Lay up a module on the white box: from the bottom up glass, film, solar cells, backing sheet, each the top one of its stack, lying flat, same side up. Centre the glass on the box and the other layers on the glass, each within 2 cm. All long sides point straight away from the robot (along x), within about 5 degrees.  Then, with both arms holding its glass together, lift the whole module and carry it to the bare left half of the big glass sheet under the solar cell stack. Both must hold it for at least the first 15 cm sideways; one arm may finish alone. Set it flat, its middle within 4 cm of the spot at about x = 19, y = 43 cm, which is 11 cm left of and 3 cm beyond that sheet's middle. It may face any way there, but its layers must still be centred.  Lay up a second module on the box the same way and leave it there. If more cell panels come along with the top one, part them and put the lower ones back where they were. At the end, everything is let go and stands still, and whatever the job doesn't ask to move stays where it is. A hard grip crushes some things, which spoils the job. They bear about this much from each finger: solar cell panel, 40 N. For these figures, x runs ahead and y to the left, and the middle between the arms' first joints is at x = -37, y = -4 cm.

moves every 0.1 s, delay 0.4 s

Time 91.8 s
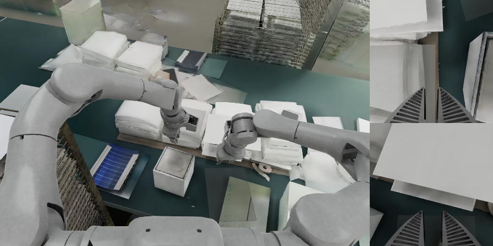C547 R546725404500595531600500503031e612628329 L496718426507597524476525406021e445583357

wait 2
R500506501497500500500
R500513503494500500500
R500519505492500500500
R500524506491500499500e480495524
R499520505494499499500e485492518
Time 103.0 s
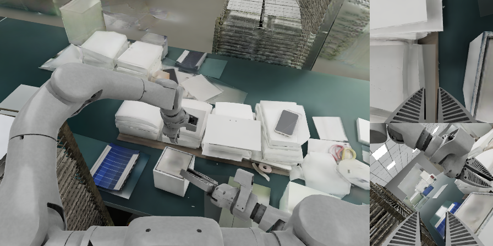C547 R506687362422503562540579546042e625627287 L496718426507597524476525406021e445583357

R553554440483515512495e496514451
R553552444485512510500
R552551450486508508500
R551546459488506507500
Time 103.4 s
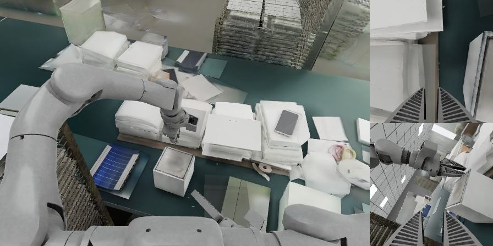C547 R518698346439501579527594520035e623639282 L496718426507597524476525406021e445583357

R554544466489506506495e496488441
R561552455486506506495e491486428
R566555450486505507500e484488423
R572557448485505507500e476491421
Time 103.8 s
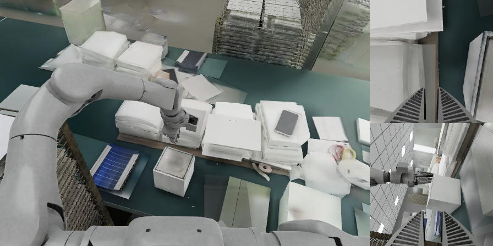C547 R536712333449504586516599505031e622642269 L496718426507597524476525406021e445583357

R568550451486504505500e476492431
R563544454487504503500e477492442
R548533459489504501500e484492460
R525522468491503500500e492493479
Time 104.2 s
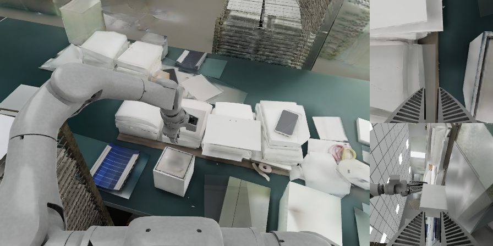C547 R549723328452504588508600499026e619641252 L496718426507597524476525406021e445583357

R506508487496501500500
R501501497
hold
hold
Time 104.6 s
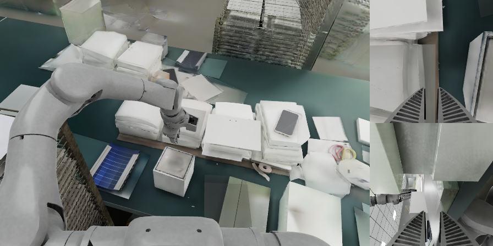C547 R565734318455513588505599488025e614641238 L496718426507597524476525406021e445583357

hold
R498501504502500501500 L500505501
R496502509503500501500 L499509502
R492502516506500503500 L499513502
R489503518507500504500e476528490 L500515502
R493503517506501503500 L501512501
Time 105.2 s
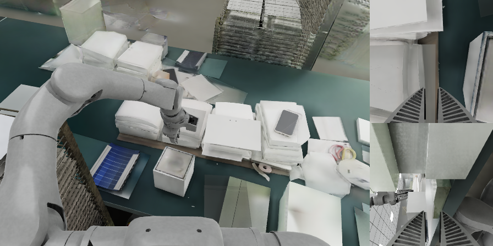C547 R565735317455513588504599488025e613641237 L496718426506597524477525406021e445584357

R494502514505501503500 L502508500
R497500508502501502475 L502504501
R499500502500501501475 L501502501
R500500500500500500494
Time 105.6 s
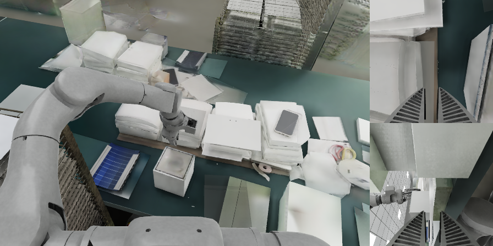C547 R561736323454504588501600496025e606649234 L495723426506597524477525406021e446587358

hold
hold
hold
L501500501500500499487
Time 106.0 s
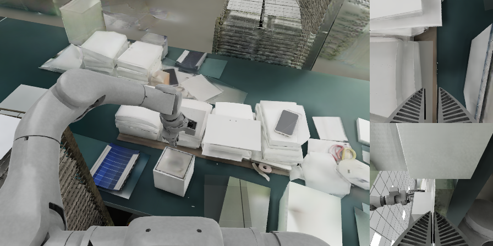C547 R560736325454501589499600498002e602653233 L496724426506597524477525406021e446588358

L501500500500500499487
R500493500
R500485500
R501480500e503484488 L500493500
R503480500e500484486 L500486500
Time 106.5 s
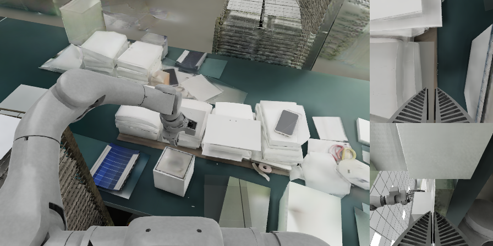C547 R560736325454501589499600498002e603652233 L496724427507597524477525406008e446588358

R497489493 L501481501
R497496495 L500480501
R498498500 L499487500
R499497501 L499494500
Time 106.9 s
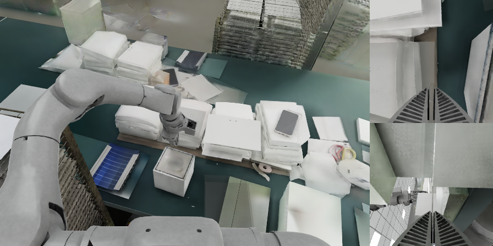C547 R561730326454501589500600499002e604649231 L496723426507597524476525406008e446587358

R499498501 L500498498
L500498498
hold
hold
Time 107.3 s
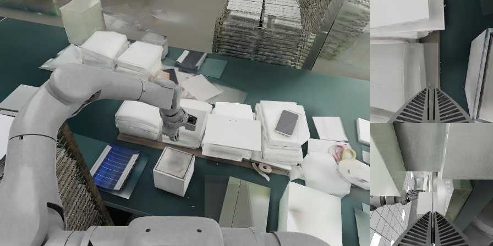C547 R561729325454502589500600498002e604646229 L496718427507597525476526406008e445584357

hold
hold
R496495503500502500498 L497494501
R493490505500505500498 L495489501499500501500
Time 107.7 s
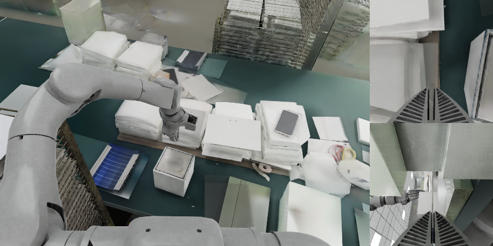C547 R560729325454501589499600498002e604646229 L496718427507597524477525406008e444583357

R488479508500509500498 L491480503498500501500
R484469510499512500498e483480471 L488472505498501501500
R481460510499511500498e484473470 L486468508498501501500
R477456505499508500498 L485467509
R474457510499503500498 L484467509499500501500
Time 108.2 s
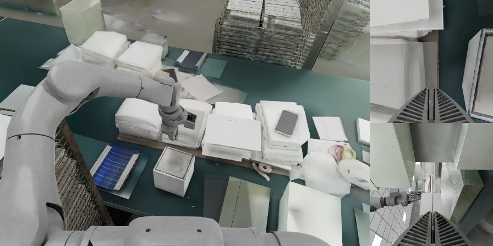C547 R556724327459500591499600499002e602643225 L494714426506597522477523405008e444580356

R471460515499499500498 L483468508498500501500
R466471522499495500498 L487475508
R463480528500493500498 L491482507500501501500
R463492535501493499498 L494491505
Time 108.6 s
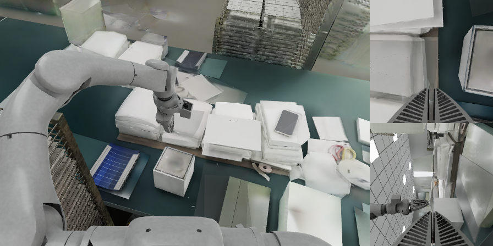C547 R546706333469501595499600499002e600635218 L489701427505598518477518405008e442574353

R462500539501492500498 L497497505
R463507542501492500498 L498500503
R463510543501492500498 L498500502
R469514541501494500498 L498500502
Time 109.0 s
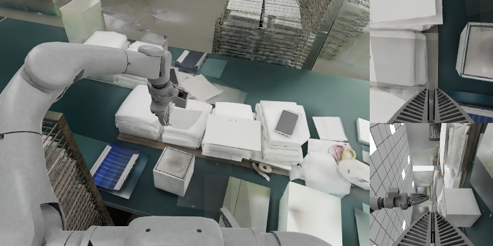C547 R532698343461502592499600498002e602636221 L485693428505599516476517404008e440570352

R473514538502495500498e481542519
R482511528501497500498e483530513
R489507519500498500498
R494504508
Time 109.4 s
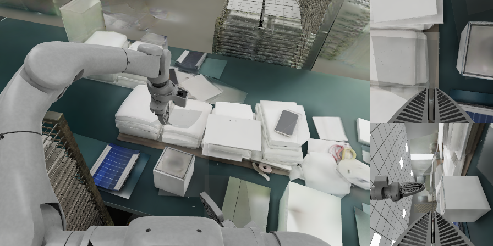C547 R517703358451502587499600497002e600650229 L485693429505599516476517404008e440570351

R498503503
R500503499
R500503499
R500503499
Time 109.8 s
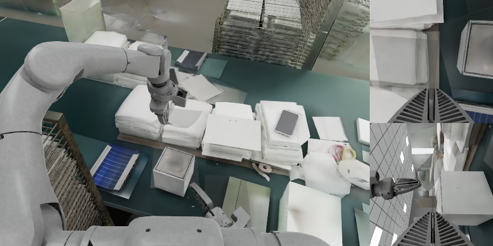C547 R511706367448501585499600498002e596660234 L485693429505599516476517404008e440570351

R500503499
R500503499
R500502499
hold
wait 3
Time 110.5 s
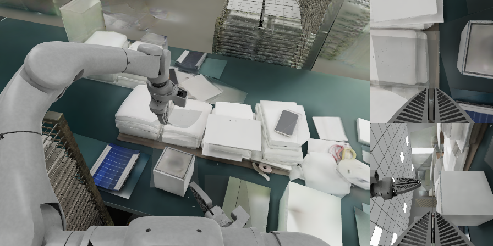C547 R511706367448501585499600498002e596660234 L485693429505599516476517404008e440570351

R500505501
R500510502
R500509503
R500507503
R500505502501500500520
R500502501501500500520
R500499501501500500515
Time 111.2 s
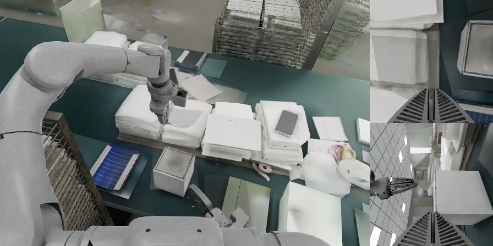C547 R511710367448502585500600497002e595661235 L485693429505599516476517404008e440570351

hold
hold
hold
hold
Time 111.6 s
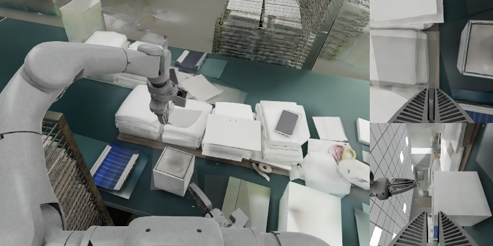C547 R511711367448501585499600498020e594662235 L485693429505599516476517404008e440570351

R503500494 L502501493500498500500
R507500488 L504502487500497500500
R515501477 L508503471499493499500
R521501470 L511504459499490499500
R518503473 L510505452499490500500
R514504481 L509506450500490501500
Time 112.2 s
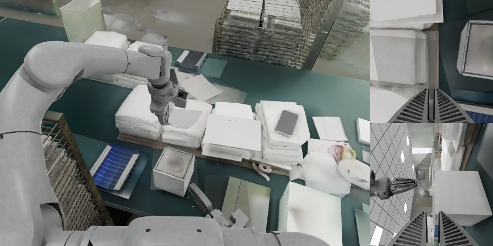C547 R512711365448500585499600499021e595660234 L485694427504598517477517404008e440569351

R509502492 L506507449499491501500
R506502499e498497495 L502510448498493501500
R505501502e497499496 L499512449499495501500e496496497
R502502501 L497513449499497501500e499493496
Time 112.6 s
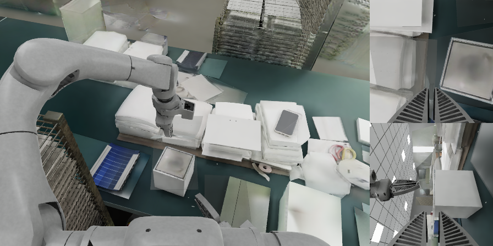C547 R517710354447500585500600500021e598655230 L492695410503598518490518402008e437566349

R502502500 L498509453
R502502501 L498509453
R502501501 L497513458e503494496
L497516462e508494497
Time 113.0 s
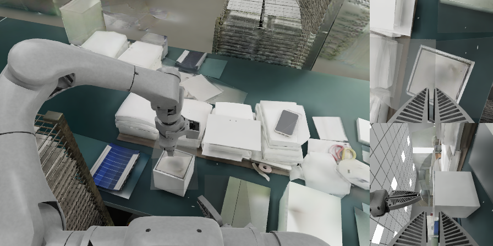C547 R519710354448500585499600499021e598653229 L493700389501598518498518402008e435566349

L502512474
L501511482
L501507489
L500504492
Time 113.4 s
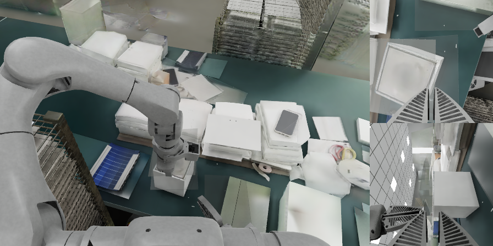C547 R519711354448501585500600499021e598653229 L492705373501598518498518402008e436564348

L500503493
L500502494
L500502494
L500502494
